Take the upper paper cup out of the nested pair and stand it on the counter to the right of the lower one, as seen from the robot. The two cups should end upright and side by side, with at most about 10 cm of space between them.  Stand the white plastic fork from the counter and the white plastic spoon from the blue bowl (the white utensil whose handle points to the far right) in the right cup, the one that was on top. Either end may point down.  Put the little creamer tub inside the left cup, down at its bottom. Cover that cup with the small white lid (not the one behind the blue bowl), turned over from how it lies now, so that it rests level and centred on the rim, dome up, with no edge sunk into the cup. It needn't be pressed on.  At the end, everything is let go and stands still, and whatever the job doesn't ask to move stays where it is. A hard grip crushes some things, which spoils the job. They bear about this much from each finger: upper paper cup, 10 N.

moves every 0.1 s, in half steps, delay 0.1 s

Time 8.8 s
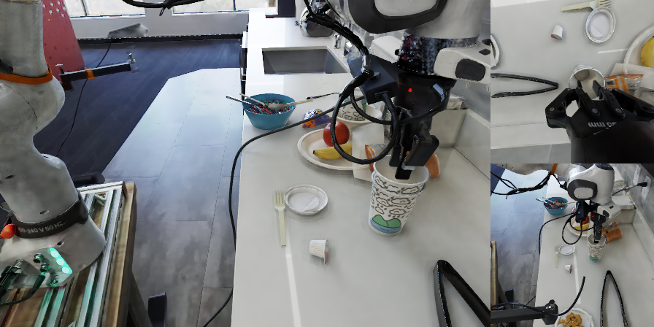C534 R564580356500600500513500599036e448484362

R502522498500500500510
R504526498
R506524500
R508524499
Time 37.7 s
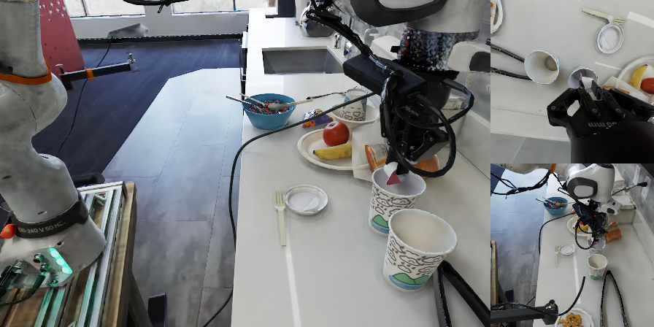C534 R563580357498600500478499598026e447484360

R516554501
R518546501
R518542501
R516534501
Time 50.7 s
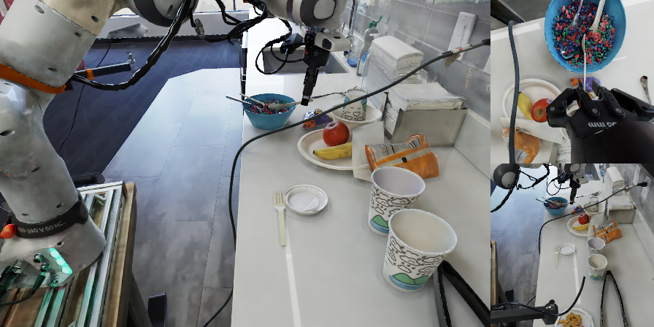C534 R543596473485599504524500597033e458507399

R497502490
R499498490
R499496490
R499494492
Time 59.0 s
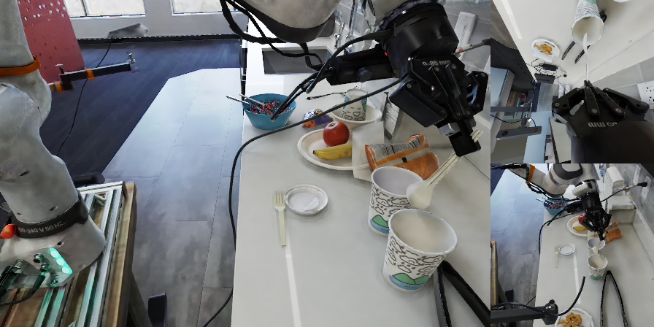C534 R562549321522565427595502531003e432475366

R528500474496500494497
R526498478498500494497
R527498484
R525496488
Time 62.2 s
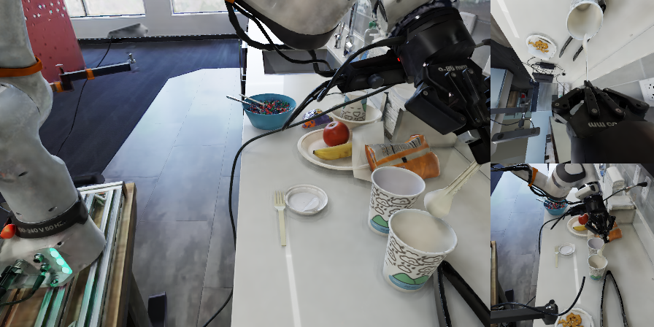C534 R566549318524564426595500531003e435476366

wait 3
R502524498
R502546496
R502572498
R506588502
R512600505
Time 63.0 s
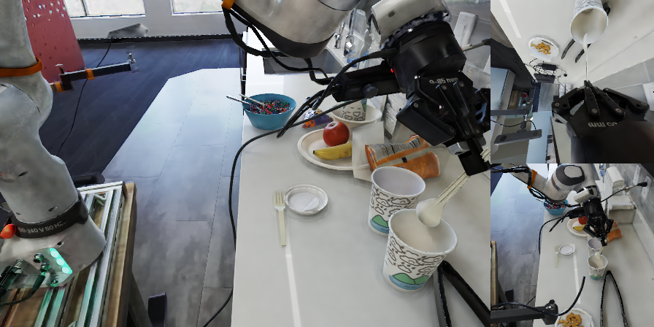C534 R563554317522563426596501529003e435476366

R517602507
R518576505
R518568503
R518560503
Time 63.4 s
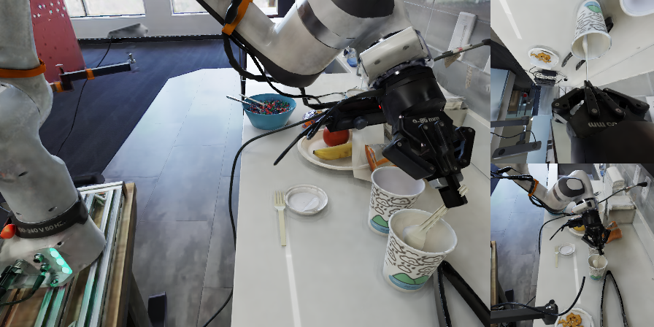C534 R563567319521563425596502529003e439478367

R518558503
R516546501
R518542501
R518538501
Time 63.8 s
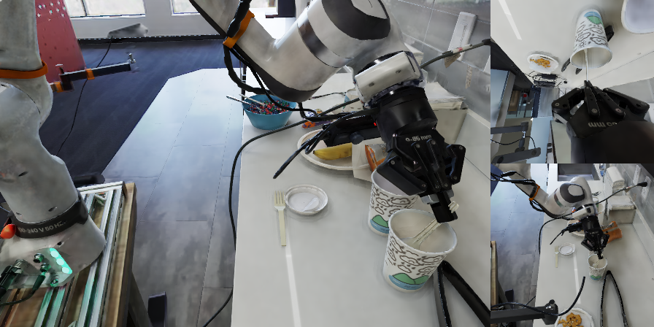C534 R563574319522563425596502529003e441480367

R518536501
R516536501
R516534501
R516532501
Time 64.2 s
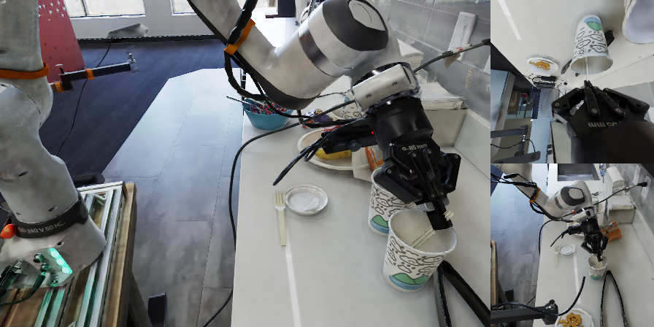C534 R563577320522563425596502529003e443481368

R518532501
R518530499
R518524499
R518518499
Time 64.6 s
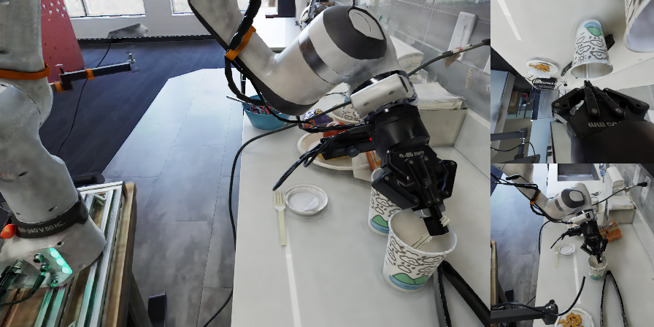C534 R563580320522563425596502529003e444482368

R518514499
R518512499
R516510497
R512506495
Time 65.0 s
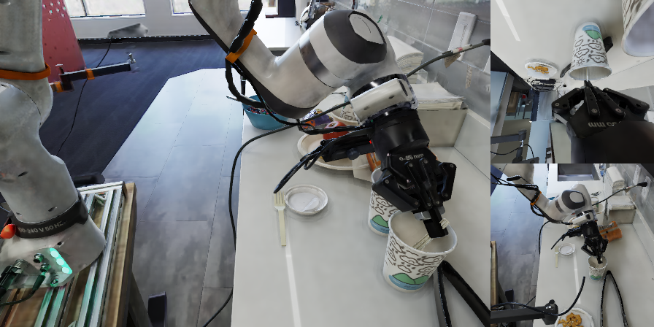C534 R563582320523563426595501530003e445482368

R510502495
R508498497
R506496500
R504496500
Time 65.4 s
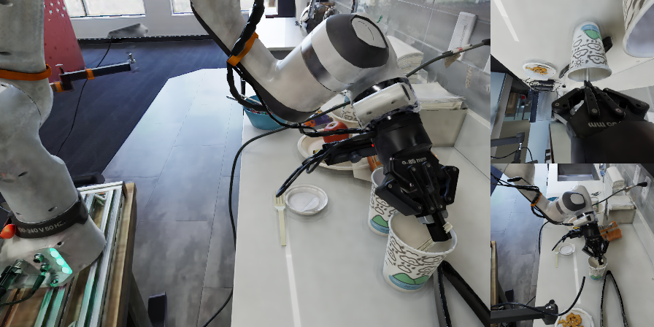C534 R564583320523564426595500530003e445483368

R500498500
hold
hold
hold
R498500500498500502519
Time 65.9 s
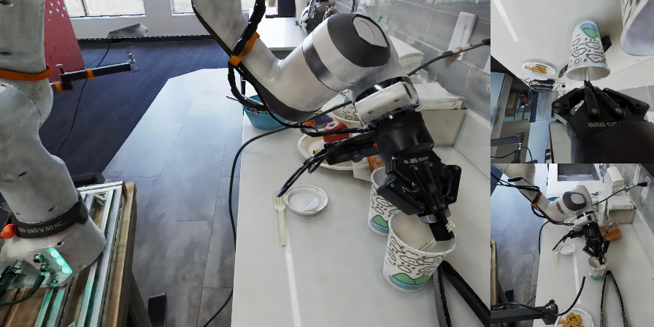C534 R565582320524563426595500530003e446483368

R498500502498500502519
R498500502498500502518
R498498502498500502509
hold
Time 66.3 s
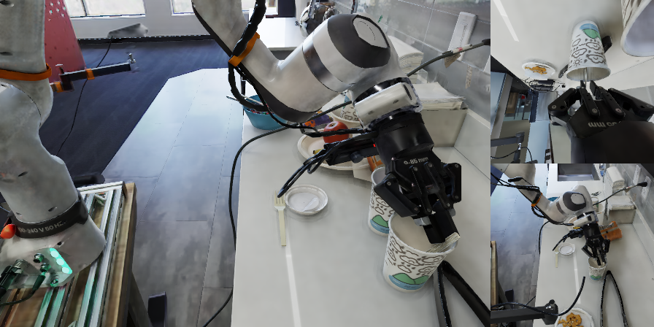C534 R565583320524563426595500530022e446483368

hold
hold
hold
R498498498
hold
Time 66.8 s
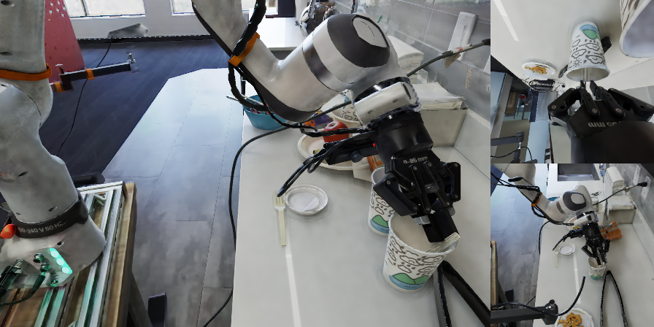C534 R565582320524563426595500531022e446483368

hold
R491458519
R485418541
R462406557512502501524
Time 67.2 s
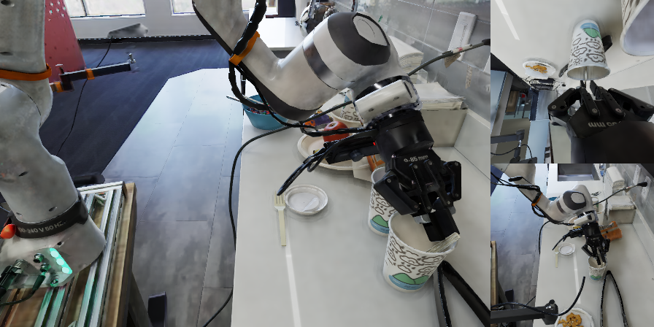C534 R565579321523562425595502531022e444482368

R439410567524504502524
R410446561538506503522
R387478550547508507513
R394500536541508507500
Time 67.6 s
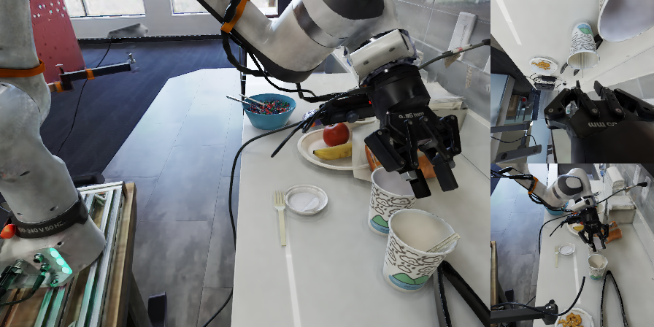C534 R561568328522568430596499529044e437477368

R390512536543508507500
R390516538546508505500
R404516537542506503500
R403512539546504501500
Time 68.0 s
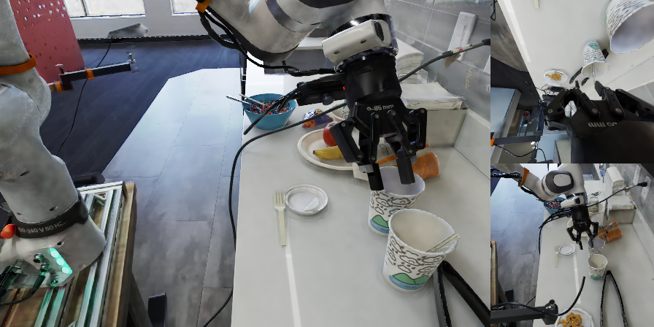C534 R548569332515580442597499523046e426473365

R401510541548506501500
R411510539544504499500
R409510539548506499500
R405512541552508498500
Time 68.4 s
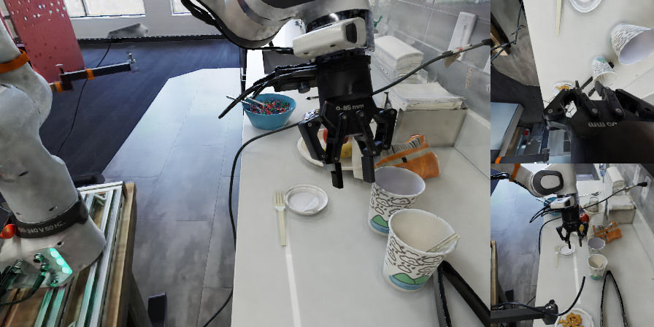C534 R536571336510590458598498520046e417470362

R422512534544506497500
R424514530546508497500
R424520532550508498500
R428530533556510498500
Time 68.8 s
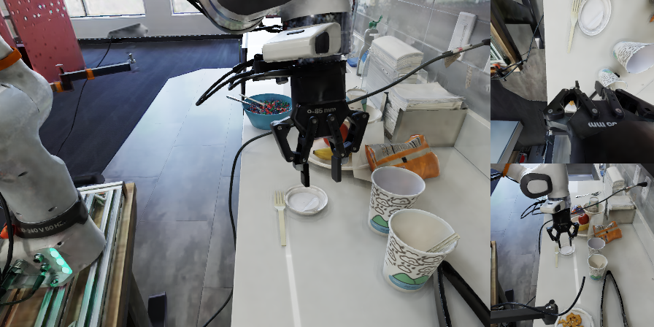C534 R525573341506597477599497516046e408468359

R434536529558512498500
R448542526560514498500
R460546523560514500500
R475552520558514500500
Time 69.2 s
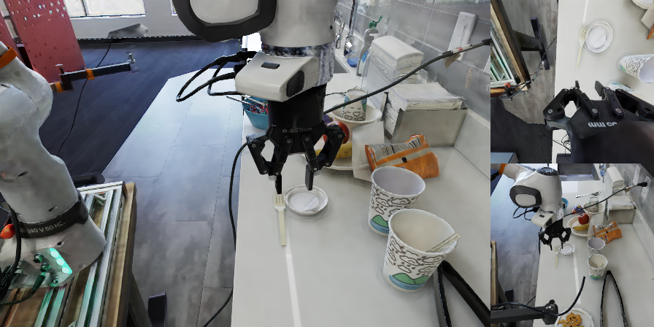C534 R516579344502600504599497510046e404468356

R487558517556516500500
R495560514552514502500
R499558512546514505500
R503548508538512505500
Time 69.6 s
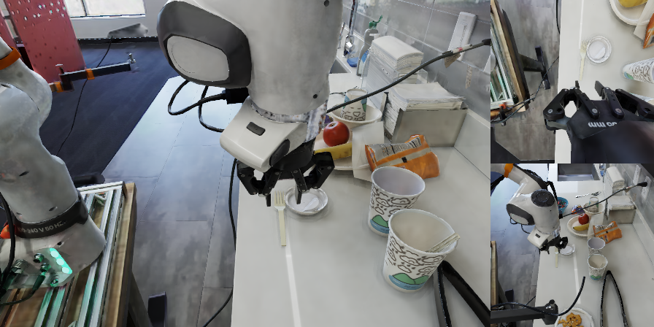C534 R512588346502594535600496503046e409469355

R510530505526510504500
R512520503522508502500
R512516503520508503500
R510514503522508502500
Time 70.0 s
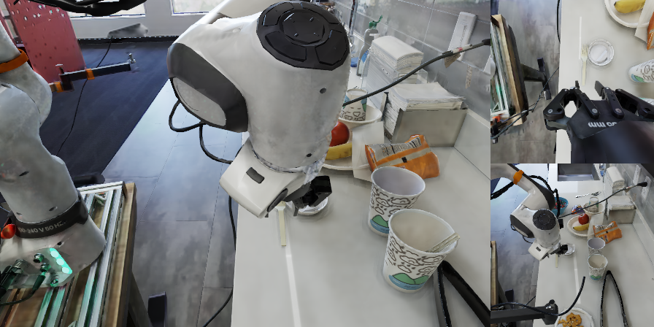C534 R512593347501590544600498501046e416470355

R508516499520510503500
R508516495520510503500
R508518493520510503500
R508514493518510503500
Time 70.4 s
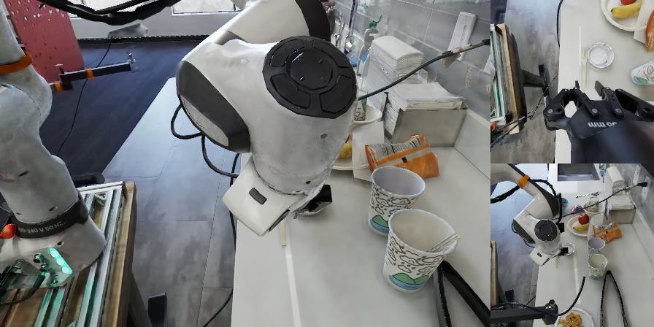C534 R512595348501586552600499500046e422471356

R507508491512508501500
R507502491508508499500
R508496493506508500500
R508494495506508500500
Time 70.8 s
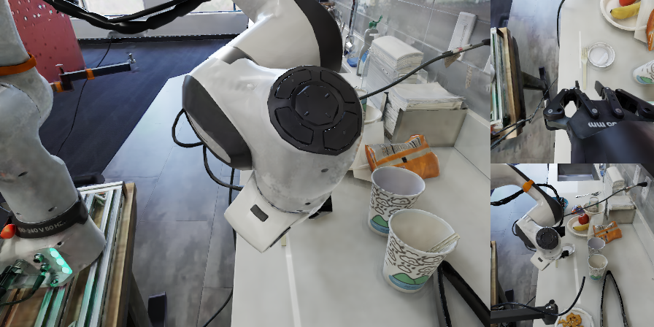C534 R512598347500583555600500499046e425472357

R506494496506508500500
R504496494504508500500
R502498496
hold
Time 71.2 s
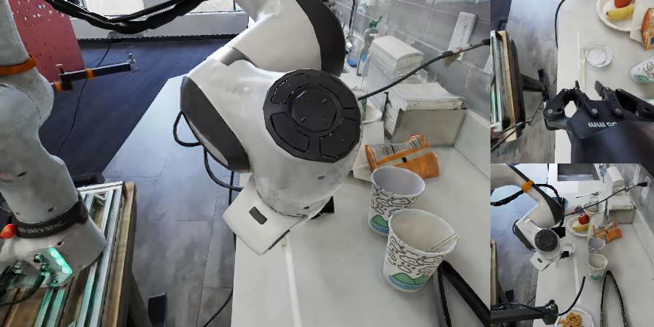C534 R513597347502582557600500496046e425472356

hold
R500502504
R500502504
hold
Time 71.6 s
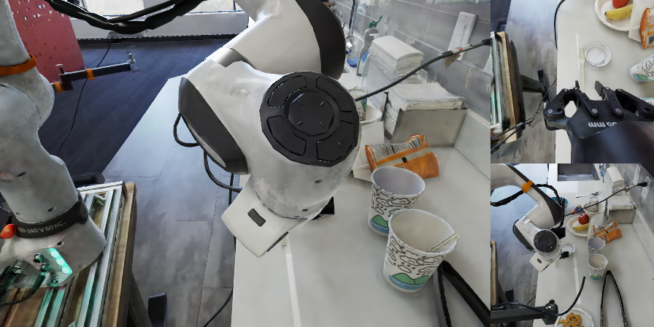C534 R513597347503582557600500496046e425472356

hold
hold
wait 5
R503520514
R504538526500498500500
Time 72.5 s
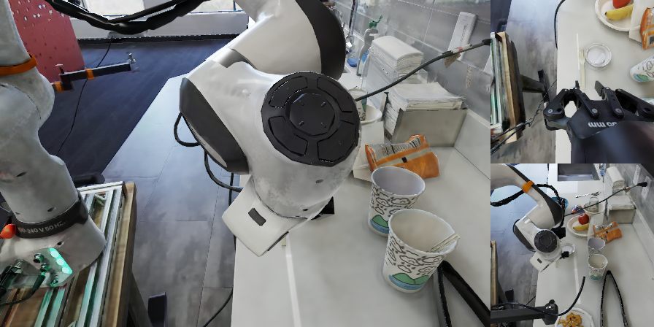C534 R513597347502582557600500496046e426473356

R504540524
R502548522
R503548518
R503544516
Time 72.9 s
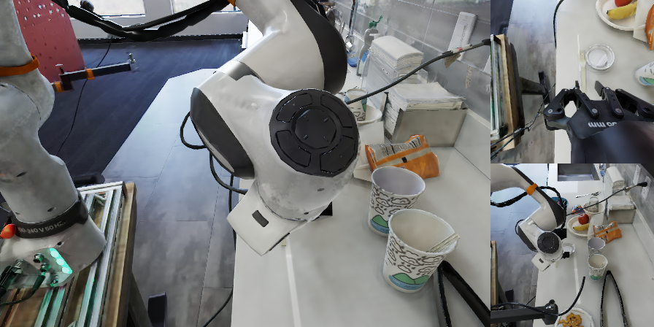C534 R513601351501581558600502495046e429474358

R503540514498496496500
R501536510498496494500
R500532506496496494500
R500524502496496494500
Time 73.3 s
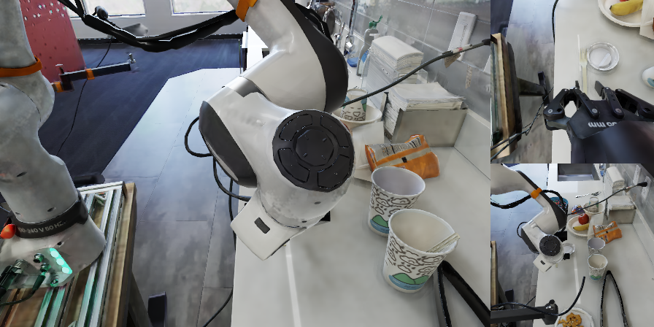C534 R514606354501581558600503495046e432475359

R500522502496496494500
R500520502498498494500
R500522504498498494500
R500524502498496496500
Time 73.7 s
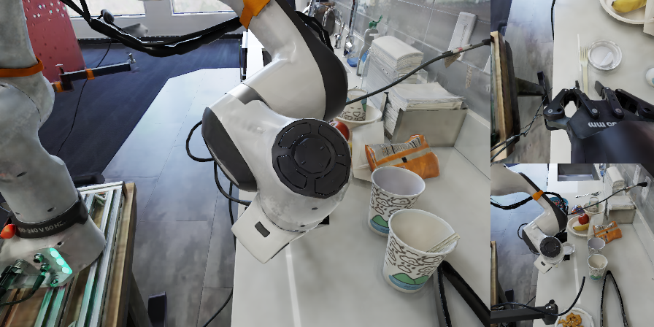C534 R514609354501581558600502495046e434476359

R500520500498496496500
R500514498496496494500
R502508498496496494500
R504504498496496494500
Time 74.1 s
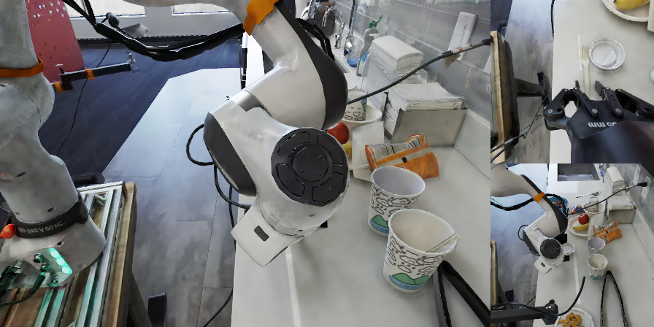C534 R514611355501581558600503495046e436477360

R502504498498496494500
R502504498498498494500
R502504498
hold
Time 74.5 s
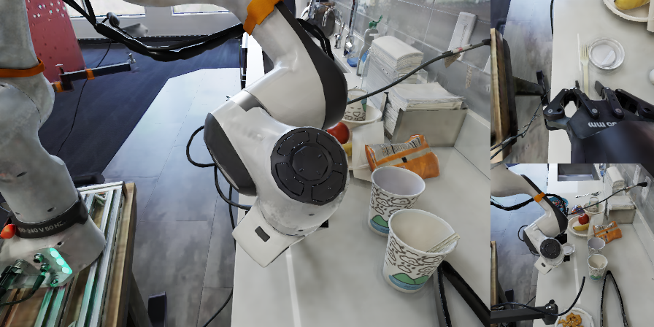C534 R514611355502582558600501496046e436477360

hold
hold
hold
hold
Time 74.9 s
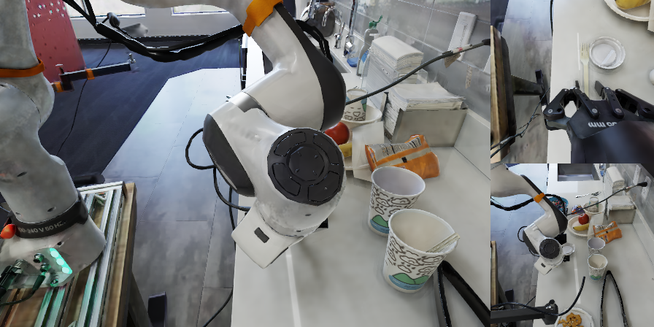C534 R514612355502582557600500496046e436477360

hold
hold
R498496498
hold
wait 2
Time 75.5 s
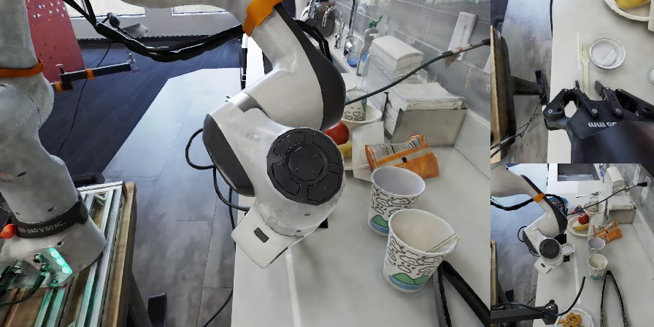C534 R514612354502582557600500496046e436477360

hold
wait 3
R498498500500500500460
R500498500500500500460
R500500500500500500460
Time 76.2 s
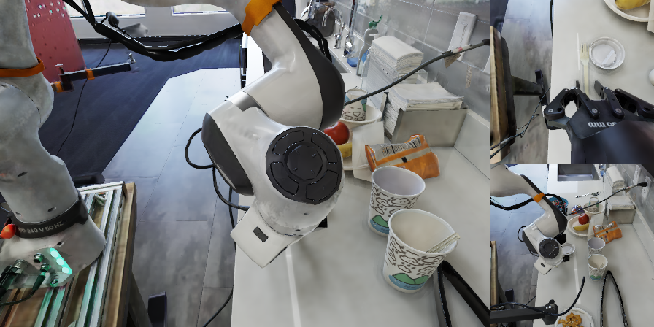C534 R514612355502582557600500496039e435476360

R500500500500500502466
R500502500500500502475
R500502500500500502485
R500502500500500502491
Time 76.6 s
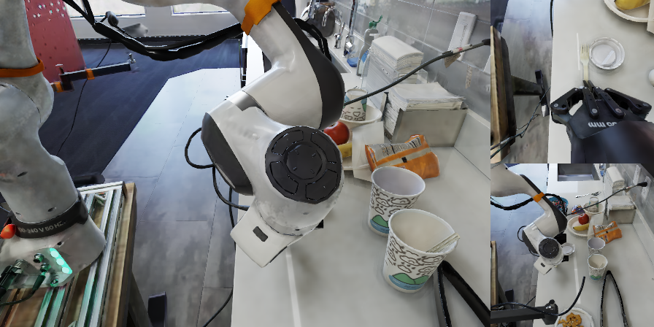C534 R514611355502582557600500496009e435476360

R500502500500500502491
R500502500500500502491
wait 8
R485460487
R470420474
R470382470492500501491
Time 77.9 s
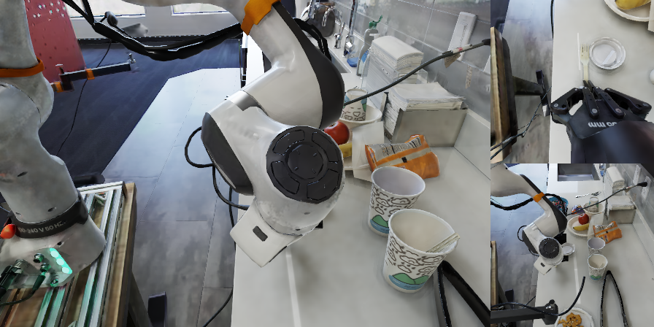C534 R512610354500582557600502497009e432475359

R476356472486504499491
R489348489474508502491
R496354504466512502491
R503366516458512505491
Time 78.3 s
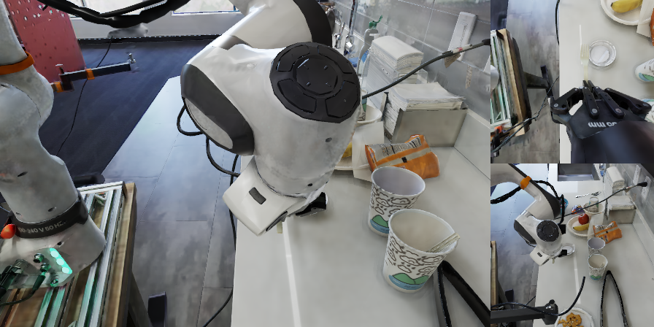C534 R512594348498588548600505495009e420471356

R511376519454514505491
R517384515452514507491
R523386508452514507491
R530392500453512509491
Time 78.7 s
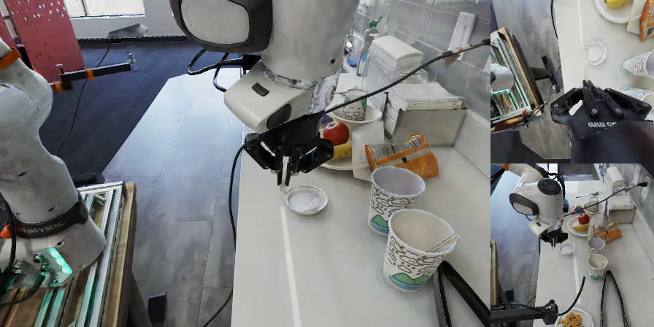C534 R513576350496596527599507486009e406468355

R536398493453512509491
R545410485451512512491
R553420478451512512491
R568434467449512514491
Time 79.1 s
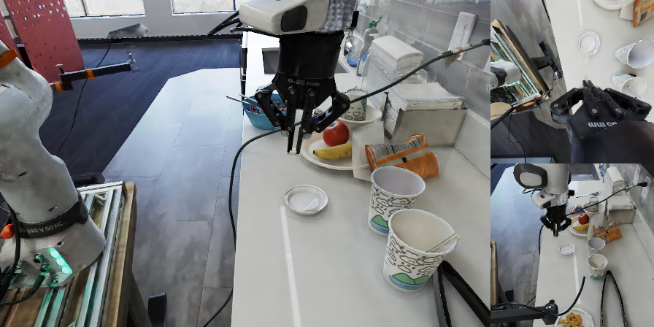C534 R518559348492600499597508476009e407468358

R579446462449512516491
R591462455451512516491
R599472453453512515491
R584484464463508513491
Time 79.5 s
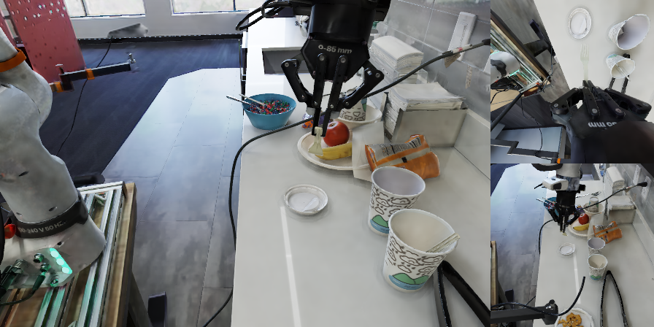C534 R525552342486597478595507468009e416470361

R586488464465508513491
R587486462465506513491
R580484466469506510491
R584486464467506510491
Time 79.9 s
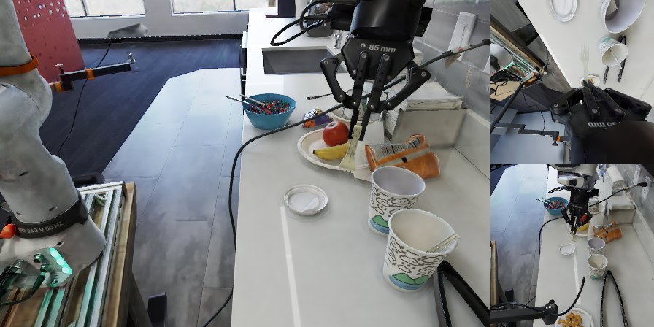C534 R536551335479590462592506462009e431475365

R582486464469506510491
R580488466469504510491
R563492477478502508491
R557492482482502507491
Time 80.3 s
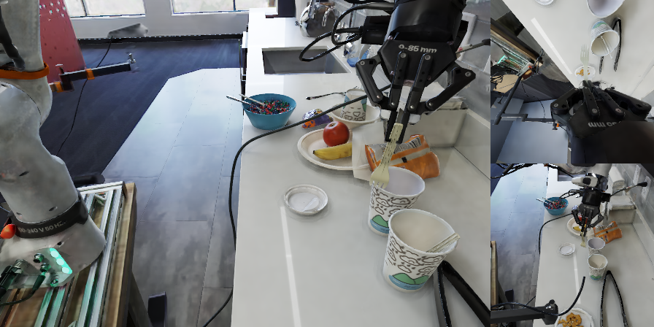C534 R546550329473581448590503457009e445483369

R549490484484502507491
R545486485484500505491
R543490487486500505491
R537492489488498505491
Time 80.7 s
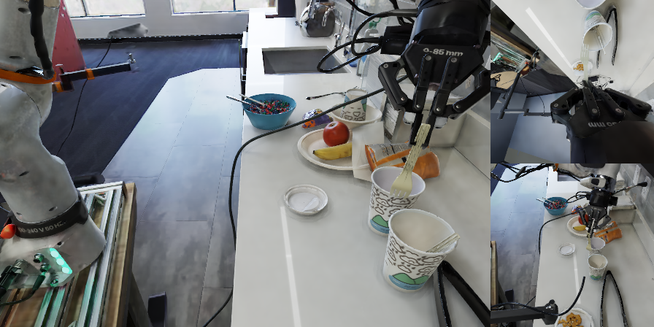C534 R550549326470576443589501454009e452488370

R533494492490498505491
R531494492492498505491
R530494494492498507491
R530494494492496507491
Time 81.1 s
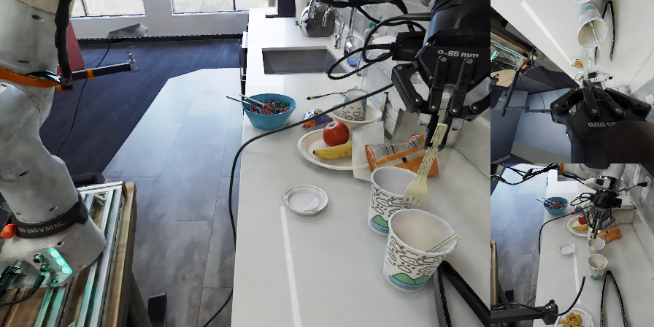C534 R554548324468573439588499452009e457494371

R526496496494496506491
R520496499498494504491
R516496501500494504491
R512496501502494504491
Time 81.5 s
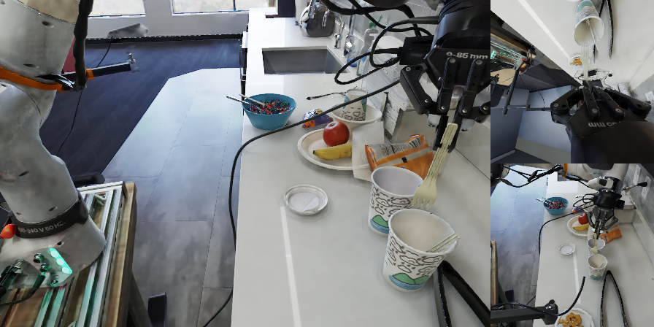C534 R555548323467571437587498451009e460497372

R508494501502494504491
R508496501502492504491
R508498501502492506491
R506500500502494504491
